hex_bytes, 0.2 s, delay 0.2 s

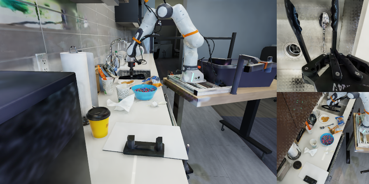R -65 378 1471, 2 100 -1, -6 0 -100, 7. Camera 380, 0 34 94, 100 -1 0

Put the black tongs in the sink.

83B74C93E7F480B7F7FFF
